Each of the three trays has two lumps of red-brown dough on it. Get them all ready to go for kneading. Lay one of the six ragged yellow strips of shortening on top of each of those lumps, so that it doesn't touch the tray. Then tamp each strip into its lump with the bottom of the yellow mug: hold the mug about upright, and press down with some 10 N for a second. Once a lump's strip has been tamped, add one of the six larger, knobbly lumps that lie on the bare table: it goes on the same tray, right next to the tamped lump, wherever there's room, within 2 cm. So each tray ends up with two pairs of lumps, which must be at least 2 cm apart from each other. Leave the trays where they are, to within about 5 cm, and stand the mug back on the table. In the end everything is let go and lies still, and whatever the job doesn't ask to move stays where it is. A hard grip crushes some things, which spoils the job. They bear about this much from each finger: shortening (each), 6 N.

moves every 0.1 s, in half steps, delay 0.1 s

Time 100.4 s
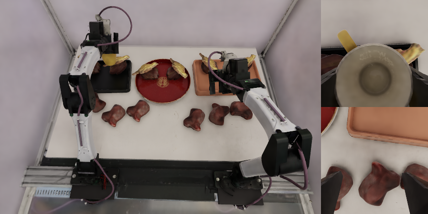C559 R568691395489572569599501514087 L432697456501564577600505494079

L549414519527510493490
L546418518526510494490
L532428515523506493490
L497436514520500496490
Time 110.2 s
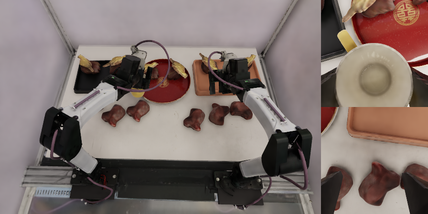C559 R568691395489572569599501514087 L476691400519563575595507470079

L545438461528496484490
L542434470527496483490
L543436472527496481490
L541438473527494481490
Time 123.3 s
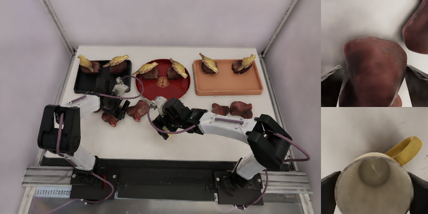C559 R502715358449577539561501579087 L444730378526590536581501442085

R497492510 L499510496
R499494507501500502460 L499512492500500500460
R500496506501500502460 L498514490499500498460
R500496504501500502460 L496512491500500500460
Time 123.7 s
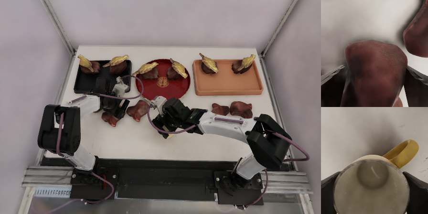C559 R501715359448576539561501580080 L445730379526589538581501442075

R500496506501502502460 L498512490498500501460
R500478504501502502460 L499496496502500499460
R500460504 L500482500506500500460
R501432508 L500454506514498497490
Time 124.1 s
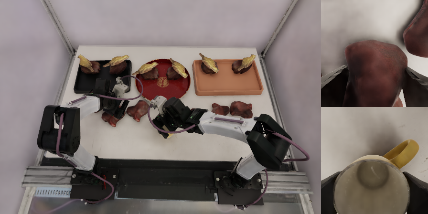C559 R501715359448576539561501580080 L445730379527588539581502442072

R501406514503506503490 L503428512520496496490
R503386551507512506490 L491396525518488497490
R507376581511516511490 L480376536512480497490
R514388600513520512490 L464386551506476498490
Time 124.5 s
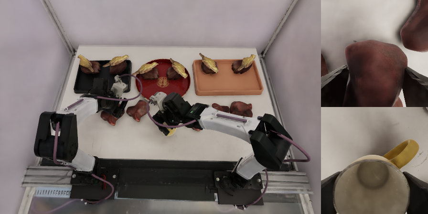C559 R502708362451578539563501578080 L444724380527586544582504442072

R518410598513518510490 L452400562504474499490
R515436587509514505490 L445422556500474500490
R512452584505512502490 L443448551496474500490
R508450585506510504490 L444460553494474500490
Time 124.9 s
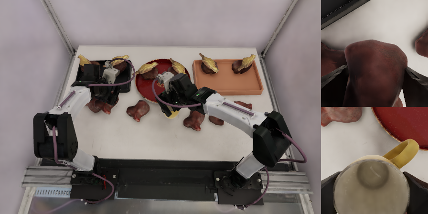C559 R507698378453574548572501569080 L438711389523584548588504452072

R505444588509510507490 L441460558498476501490
R507440594510512509490 L440460565501476502490
R507438594512512508490 L437462568503476501490
R507440594511512506490 L437464568503474501490
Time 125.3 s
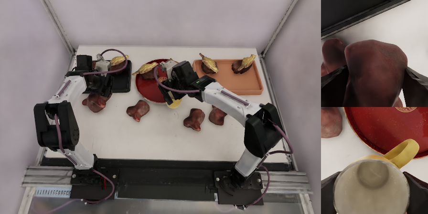C559 R511695391457574552577501563080 L429709396519586547592501461072

R507442592511512506490 L437470568501474502490
R507444594511512506490 L436472566501474502490
R509446591511512506490 L438474566501476504490
R511446592511514506490 L435478565503474503490
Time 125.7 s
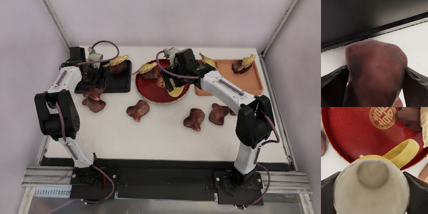C559 R513692406461573556582500557080 L420709406514587547596500471072

R511446592512514508490 L434482565503474503490
R511444592512514508490 L434484565503474503490
R513446592512514508490 L434490567503474503490
R514446594511516506490 L435494565501474504490
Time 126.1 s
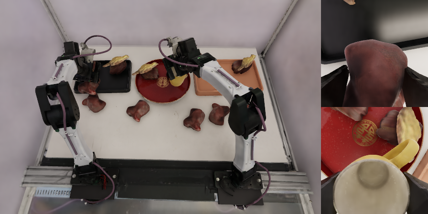C559 R517690420464571561586500551080 L411711415509588547598500481072

R512448590511516506490 L438494561501474504490
R507452562511512506490 L455486544503480503490
R507456551509512505490 L462486535503482503490
R508460542509512505490 L471486529503484503490
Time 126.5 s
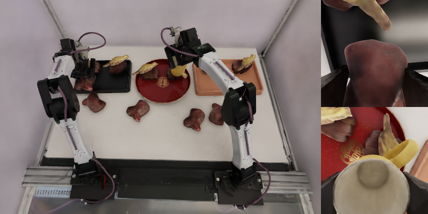C559 R519689432467569564589501546080 L404716422505589545599500489072

R507454551511512506490 L471484535506484504490
R506456547511512506490 L472488533506484504490
R510456541510512504490 L473486528506486504490
R508454531510510504490 L476478527509488505490
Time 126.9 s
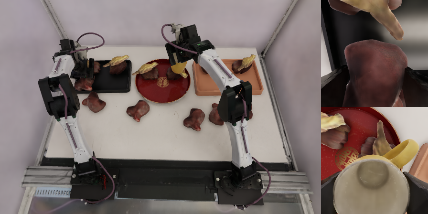C559 R520689438468569565590501543080 L401719424503590544600499494072

R505458524510508504490 L478474526509488505490
R504460520510508504490 L482472525509488505490
R503460525510508504490 L483476526510488504490
R504462526513510506490 L483480526509488505490
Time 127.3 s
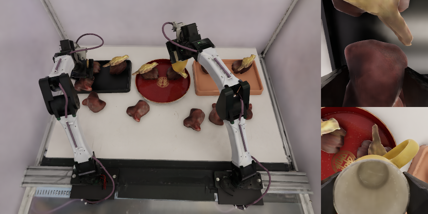C559 R521690441469569565591501541080 L400721425503590543600499496072

R505460528513510506490 L481480527509488505490
R504458522513508506490 L483478526511490506490
R502456521513508506490 L483470526511492506490
R500454517513506506490 L484464526513492506490
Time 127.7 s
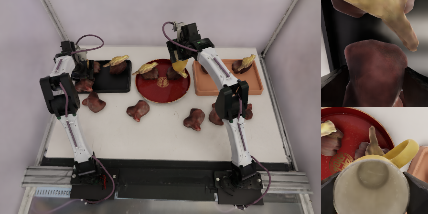C559 R522691442470570565592502540080 L400723425502591542600499498072

R498448516515506505490 L486464523511492506490
R498446516515506505490 L486464523511492506490
R498446516515506505490 L486464523511494506490
R497450514513504506490 L487466522510494504490
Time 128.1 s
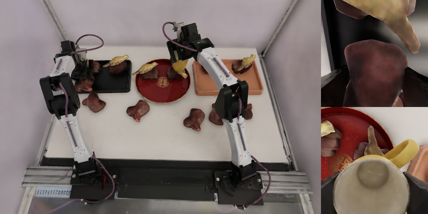C559 R522691443471569566592502539080 L399723426501590543600500499072

R497464510510504504490 L490470519510496504490
R498480505505502502490 L494480511505498502490
R499488503 L499490503
R499488503 L500492500
